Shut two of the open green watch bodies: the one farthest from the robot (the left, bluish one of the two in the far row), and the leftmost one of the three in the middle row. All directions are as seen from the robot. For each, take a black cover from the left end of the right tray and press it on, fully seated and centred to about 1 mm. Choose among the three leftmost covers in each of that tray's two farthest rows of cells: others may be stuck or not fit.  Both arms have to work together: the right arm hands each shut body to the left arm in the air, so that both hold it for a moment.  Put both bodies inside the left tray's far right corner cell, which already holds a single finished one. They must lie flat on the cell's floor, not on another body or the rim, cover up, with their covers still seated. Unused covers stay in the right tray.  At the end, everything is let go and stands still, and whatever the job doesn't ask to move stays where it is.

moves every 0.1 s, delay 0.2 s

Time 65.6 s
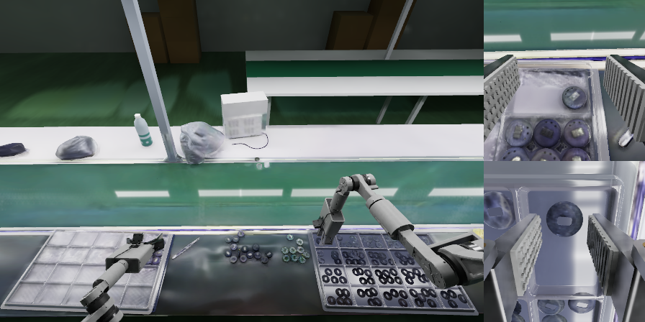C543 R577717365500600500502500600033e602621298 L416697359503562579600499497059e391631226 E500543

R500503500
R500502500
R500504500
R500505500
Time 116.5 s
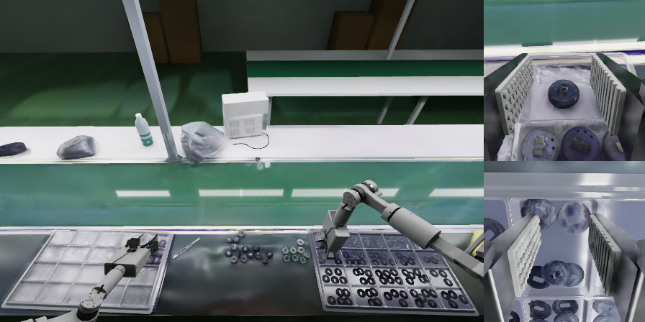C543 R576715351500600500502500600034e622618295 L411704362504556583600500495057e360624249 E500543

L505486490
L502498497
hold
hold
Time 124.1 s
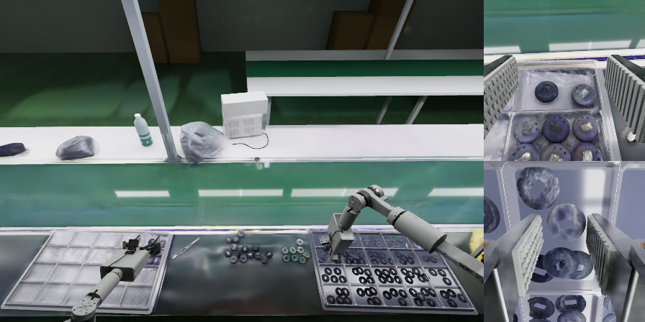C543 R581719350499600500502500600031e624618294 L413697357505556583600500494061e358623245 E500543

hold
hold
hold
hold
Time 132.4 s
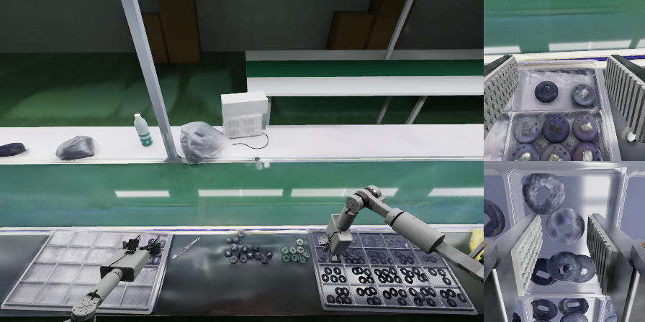C543 R580719350501600501501499600032e623618294 L413697357505556583600500494061e358623245 E500543

hold
R500500500499500500493
R500500500499500501493
R499500501500500501495
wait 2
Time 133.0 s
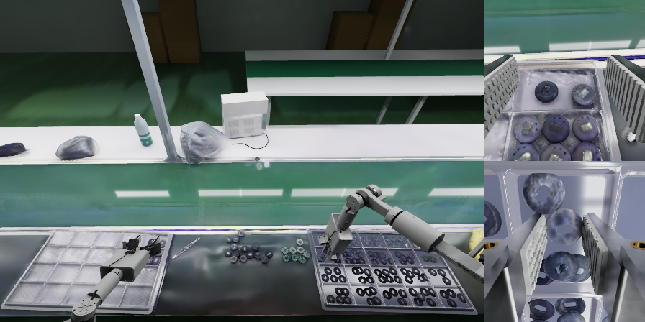C543 R580719350500600501501499600026e623618294 L413697357505556583600500494061e358623245 E500543

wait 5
R500500499500500500508
R500500499500500500508
R500501500500500500507
hold
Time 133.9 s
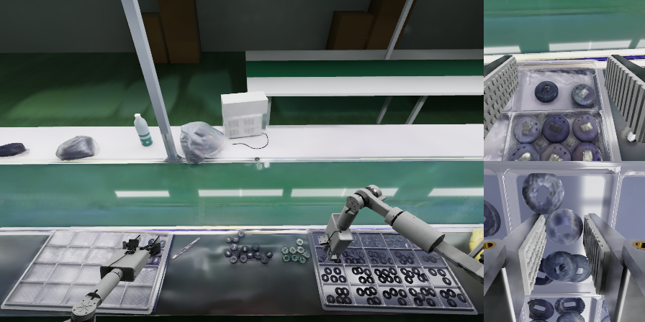C543 R580719351500600501501499600029e623618294 L413697357505556583600500494061e358623245 E500543

hold
hold
R500500499500500500494
R500500499500500500494
R500500500500500500495
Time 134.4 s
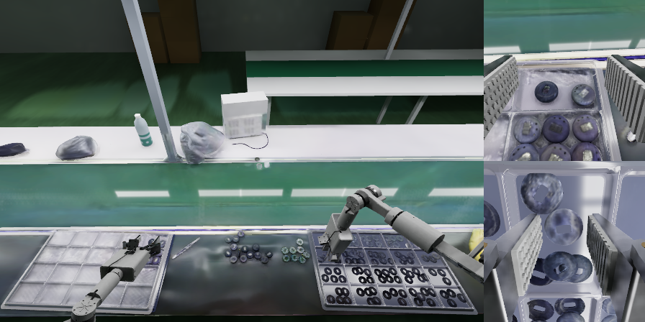C543 R580719351500600501501499600032e623618294 L413697357505556583600500494061e358623245 E500543

R502502497
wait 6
R500500500500500500507
R500500500499500500507
R500500500499500500506
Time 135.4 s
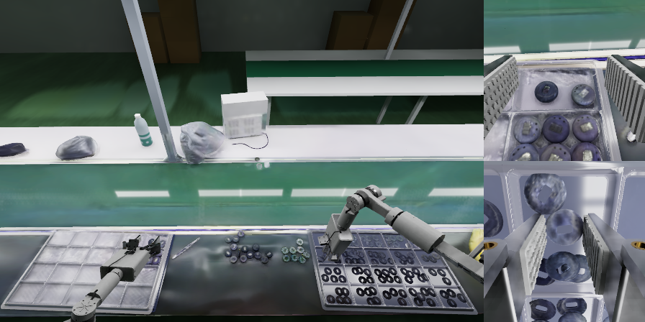C543 R580719350500600501501499600027e623618294 L413697357505556583600500494061e358623245 E500543

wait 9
R500501499
hold
hold
hold
hold
hold
R500500500500500500494
R500500500500500500494
R500501500500500500495
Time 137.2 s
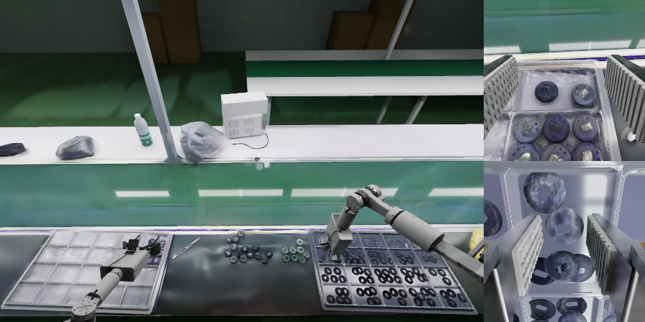C543 R580719350500600500502500600031e623618294 L413697357505556583600500494061e358623245 E500543

hold
hold
hold
hold
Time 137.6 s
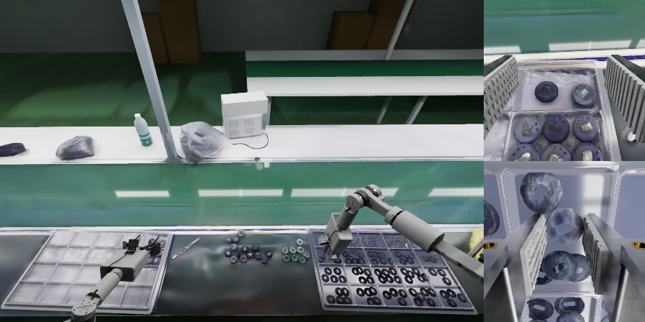C543 R580719351500600501502499600026e623618294 L413697357505556583600500494061e358623245 E500543

hold
hold
hold
R500497499
R500493499
R500496500
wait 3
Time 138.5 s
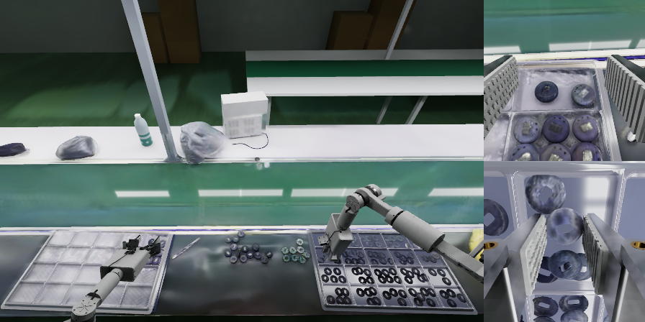C543 R579718349500600500501500600026e624618294 L413697357505556583600500494061e358623245 E500543

R501496501
R502493501
R504496501
R506499501
R506499500
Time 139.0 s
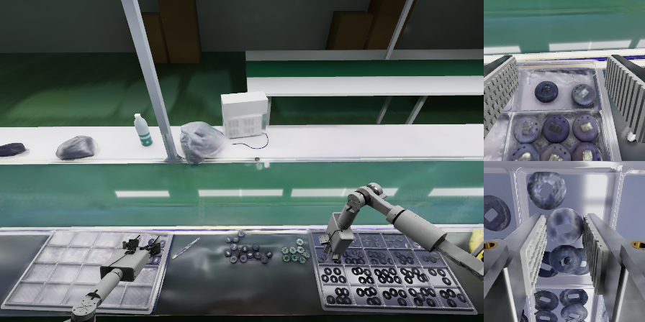C543 R580716349500600500501500600026e625618294 L413697357505556583600500494061e358623245 E500543

R506499500
R506500500
R505501500
R505501500
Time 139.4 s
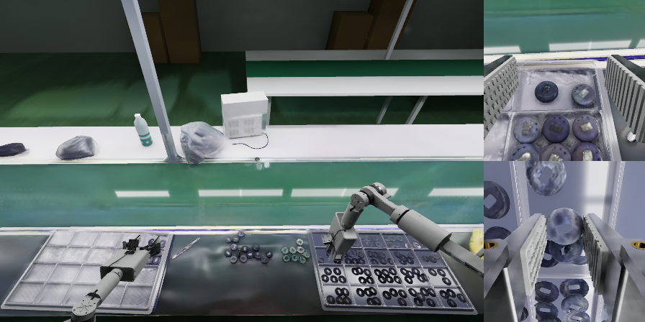C543 R583716349500600500501500600026e627617293 L413697357505556583600500494061e358623245 E500543

R504500501
R504500501
R503500500
R504501500
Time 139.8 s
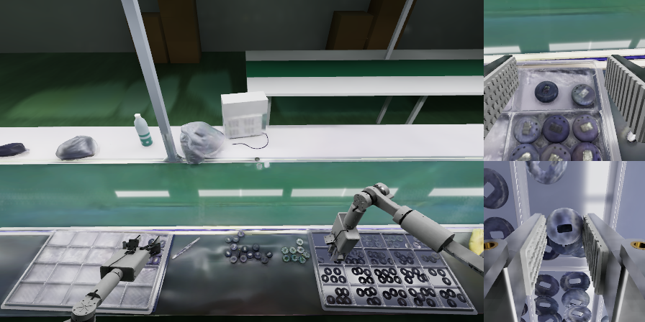C543 R584716349500600500501500600026e628617293 L413697357505556583600500494061e358623245 E500543

R504501500
R504501500
R503501500
R501502500
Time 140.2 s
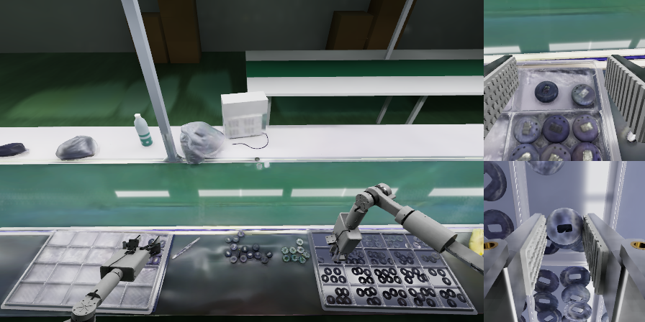C543 R586716349500600500501500600026e629617293 L413697357505556583600500494061e358623245 E500543

R501503501
R501503500
R500503500
R500502500
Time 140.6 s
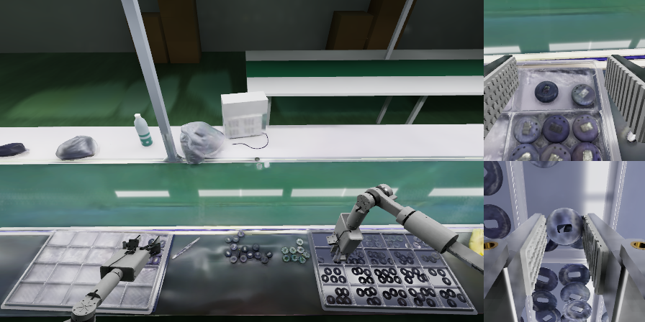C543 R587717349500600500501500600026e629617293 L413697357505556583600500494061e358623245 E500543

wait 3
R500498501
R500496501
R500495500
R500495500
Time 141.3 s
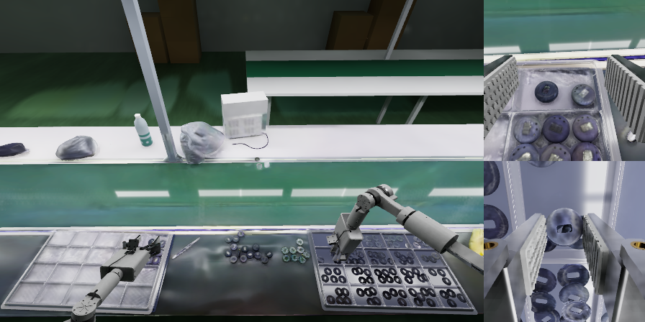C543 R587717349500600500501500600026e629617293 L413697357505556583600500494061e358623245 E500543

R500498501
hold
hold
hold
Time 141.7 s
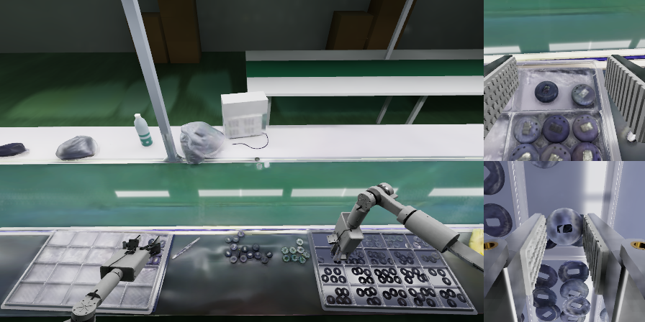C543 R587716349500600500501500600026e629617293 L413697357505556583600500494061e358623245 E500543

R498497500
R496495500
R493497501500502500500
R490498501500505500500
R487499501501506500500
R485500502501506500500
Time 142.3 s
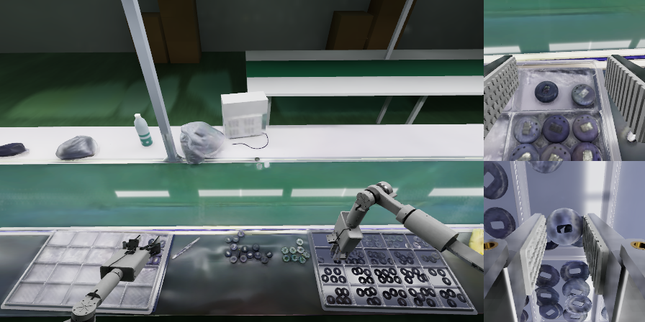C543 R585715349501600499504501600026e629617293 L413697357505556583600500494061e358623245 E500543

R488500501500505501500
R488500502500505501500
R487500501500506500500
R488500501500505500500
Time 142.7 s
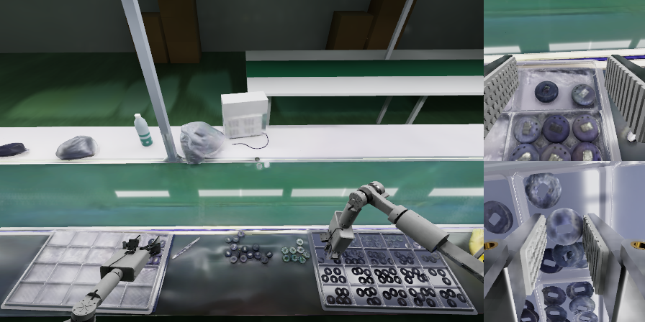C543 R580715350500600500513500599026e624618293 L413697357505556583600500494061e358623245 E500543

R489500501500505500500
R487500501500506500500
R488500501500504500500
R488500502500505500500
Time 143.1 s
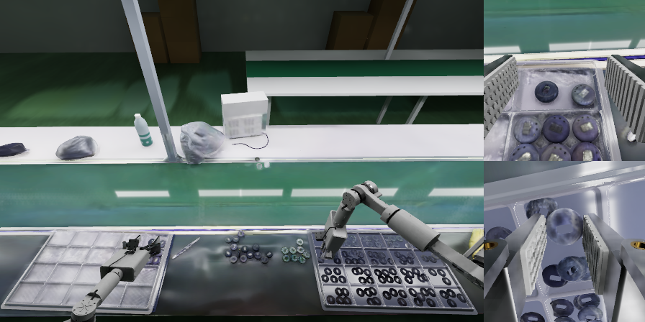C543 R574715350500600500523500597026e620619294 L413697357505556583600500494061e358623245 E500543

R487500502500507501500
R488499501500505501500
R489500501500505500500
R487500501500506500500
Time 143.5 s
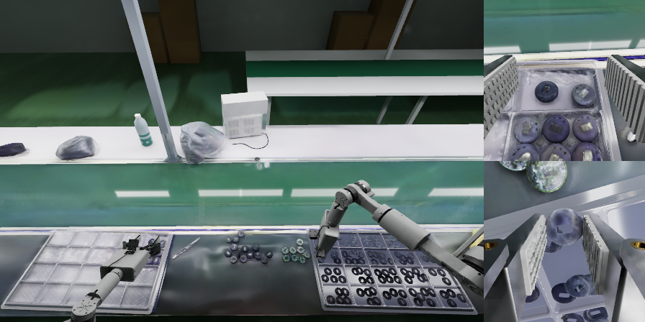C543 R570715351500600500530500595026e615620295 L413697357505556583600500494061e358623245 E500543

R488500501500504500500
R488500501500505500500
R487500501500507500500
R489500501500505500500
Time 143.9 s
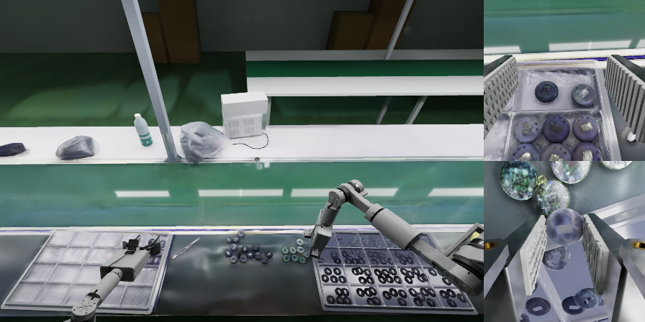C543 R565715351500600500539500592026e610621295 L413697357505556583600500494061e358623245 E500543

R488500501500504500500
R486500502500506500500
R488499501500505501500
R488499501500505501500
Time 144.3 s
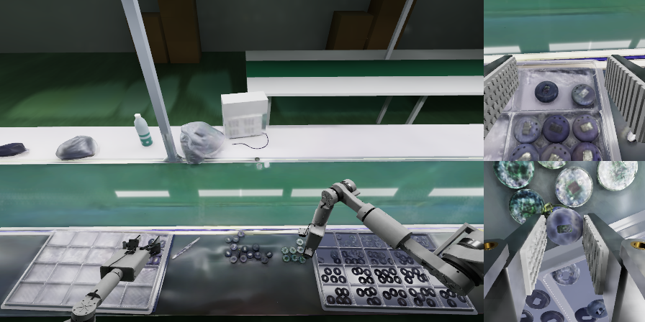C543 R561715352501600500545500589026e606621296 L413697357505556583600500494061e358623245 E500543

R487500501500506500500
R489500501500505500500
R489500501500505500500
R488500501500505500500
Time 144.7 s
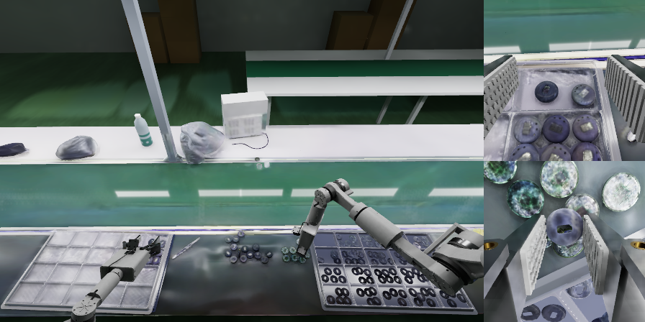C543 R555714352500600500554500584026e601621296 L413697357505556583600500494061e358623245 E500543

R488500501500505500500
R489500501500505500500
R490499501500504500500
R492500501500503500500
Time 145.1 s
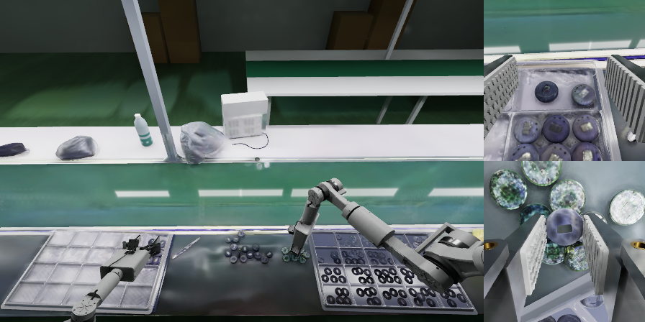C543 R551715353501600500560500580026e596621297 L413697357505556583600500494061e358623245 E500543

R492500501500503501500
R494500500
R495500500500502500500
R495500501500503500500e499496506
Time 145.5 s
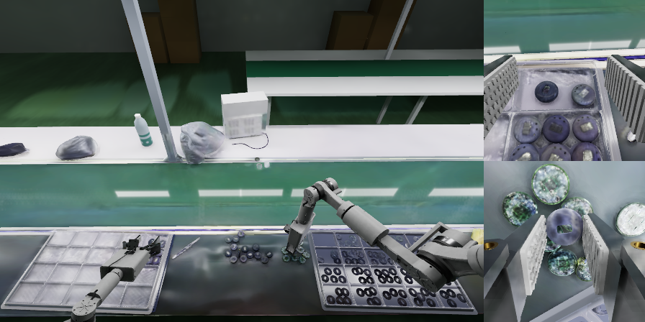C543 R548714353500600500563500577026e594620297 L413697357505556583600500494061e358623245 E500543

R494500501500503500500e500495507
R496499501
R496500501500502500500
R496500501
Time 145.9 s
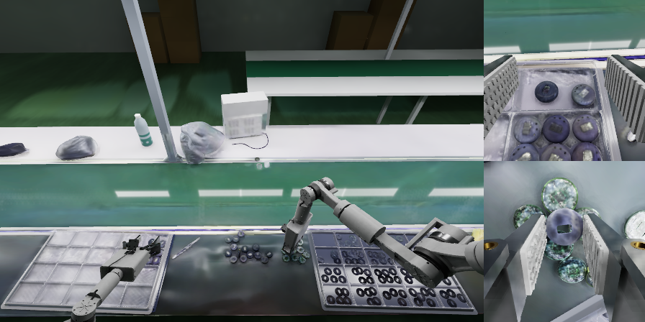C543 R545714353500600500567500575026e593619299 L413697357505556583600500494061e358623245 E500543

R495500500500502500500
R496500500
R496500500500501500500
R496500501500502500500e500496505
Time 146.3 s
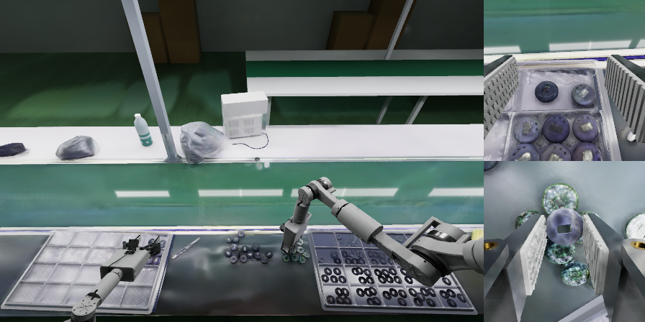C543 R544715353500600500569500573026e591619299 L413697357505556583600500494061e358623245 E500543

R496500501e501496506
R498500501500502500500
R498501500
R499503500
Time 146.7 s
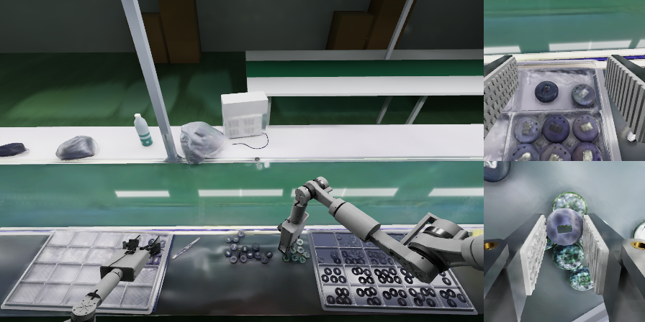C543 R542715353500600500570500571026e591618300 L413697357505556583600500494061e358623245 E500543

R500503500
hold
hold
hold
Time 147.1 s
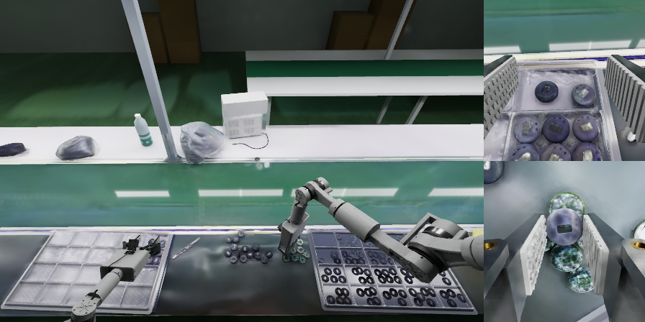C543 R542715354500600500571500570026e590618301 L413697357505556583600500494061e358623245 E500543

hold
R499502502
R499502503
R499502503
R499501502
R498502501
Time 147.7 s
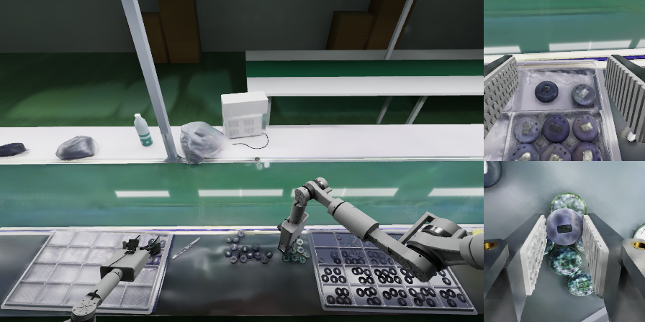C543 R542716355500600500571500570026e590618301 L413697357505556583600500494061e358623245 E500543

R498503502
R499502501e502496506
Re504497505
hold
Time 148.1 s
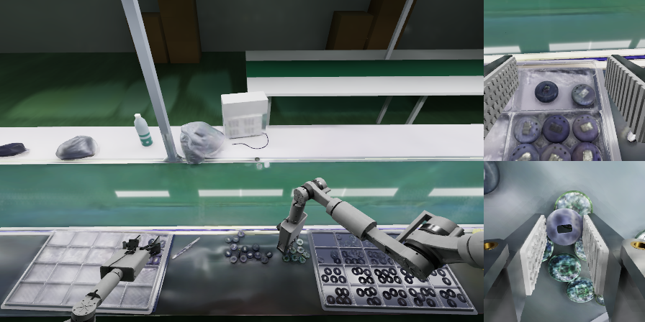C543 R541717355499600500571501570026e589617302 L413697357505556583600500494061e358623245 E500543

hold
hold
hold
hold
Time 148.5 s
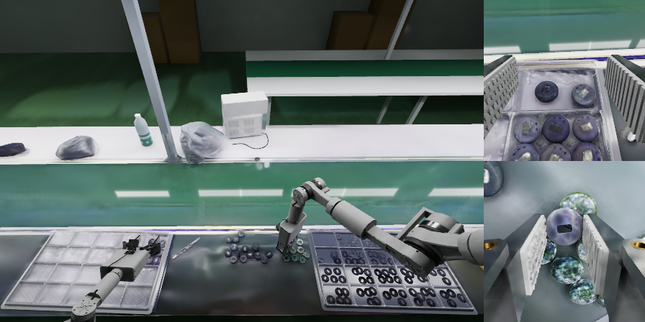C543 R541717355500600500571500570026e589616303 L413697357505556583600500494061e358623245 E500543

R500500502
R500500503
R501499504
R501499505
R501500504
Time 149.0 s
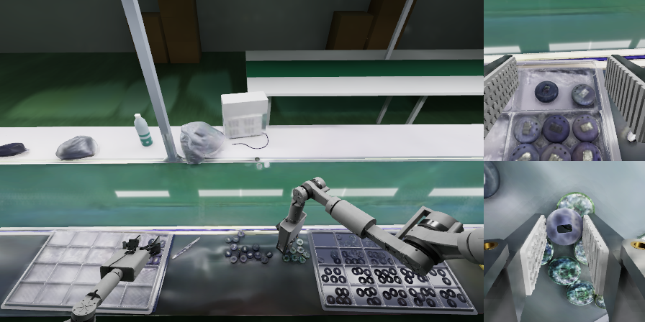C543 R541717356500600500571500570026e589616303 L413697357505556583600500494061e358623245 E500543

R500500504
R500500504
R500500502
Re503497504
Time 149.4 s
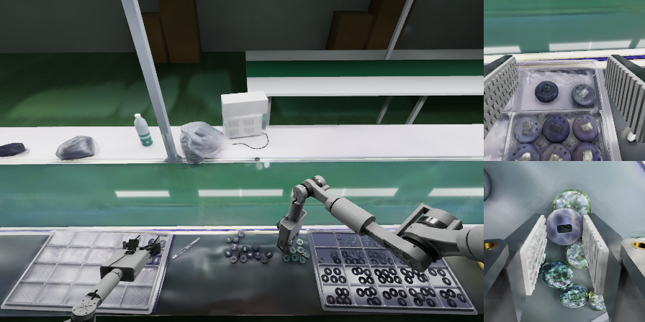C543 R542717358500600500571500570026e588615305 L413697357505556583600500494061e358623245 E500543

Re503497504
R502500501
hold
hold
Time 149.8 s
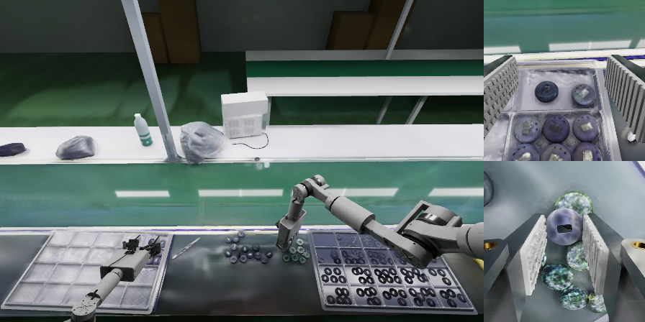C543 R541717358500600500571500570026e589614306 L413697357505556583600500494061e358623245 E500543

hold
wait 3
R500496500
R500493500
R499494503
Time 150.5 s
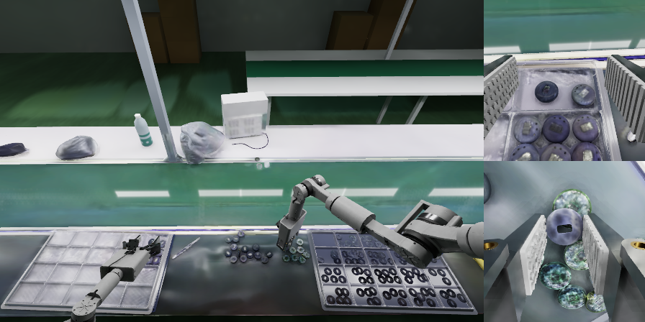C543 R542717358500600500571500570026e589614306 L413697357505556583600500494061e358623245 E500543

R498496505
R498498505
R498500504
R498500504
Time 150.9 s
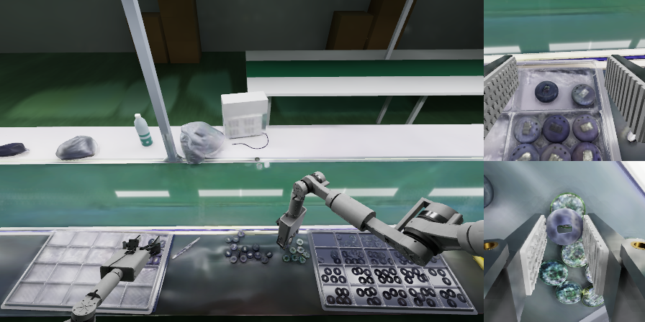C543 R542715360500600500571500570026e589613307 L413697357505556583600500494061e358623245 E500543

R498500503
R499500502
R500502501
R500504501e501496504
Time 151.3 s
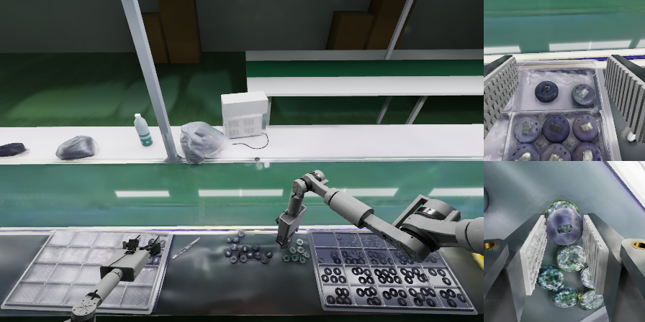C543 R541715361500600500572500570026e588612308 L413697357505556583600500494061e358623245 E500543

R500503500e501496505
hold
hold
hold
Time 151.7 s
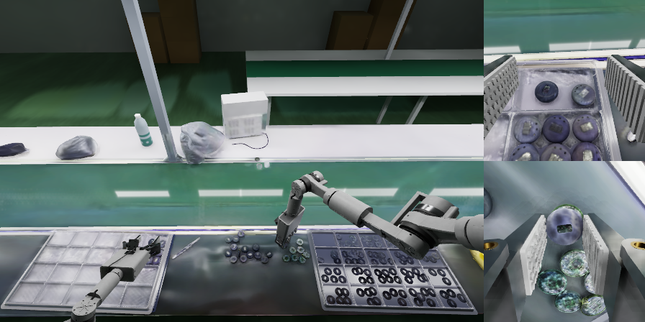C543 R540716361499600500571501570026e587611309 L413697357505556583600500494061e358623245 E500543

hold
R500502500
R500503501
R500503501
R499504500
R499503499
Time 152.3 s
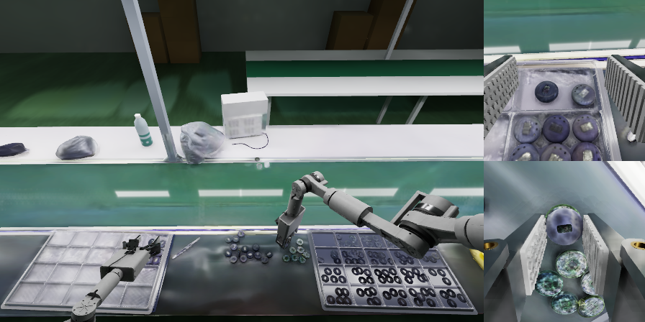C543 R541717361500600500572500570026e587611309 L413697357505556583600500494061e358623245 E500543

R500502499
hold
hold
hold
